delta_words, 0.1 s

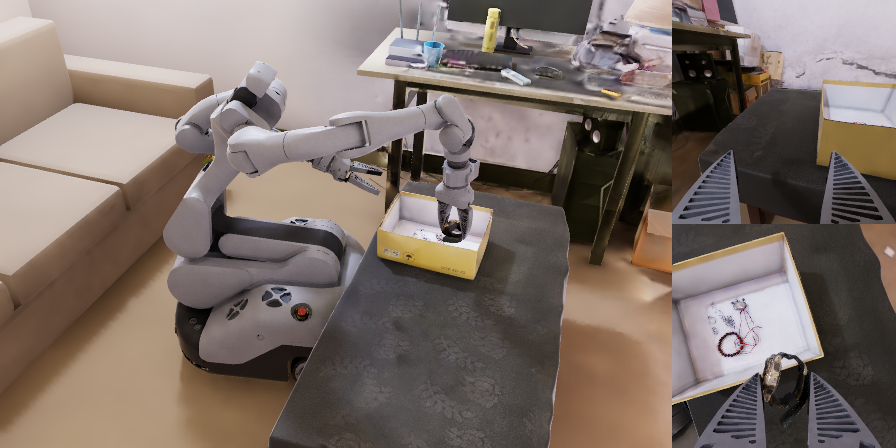R 343 1045 1498, 9 99 12, 78 0 -63, 62. L 147 1121 1896, 92 38 -12, -13 0 -99, 119. Base. Camera 1221, 0 56 83, 100 0 0

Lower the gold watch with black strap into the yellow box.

R right 10 down 2 away 53 ccw 5 close 40 L right 0 B500500500
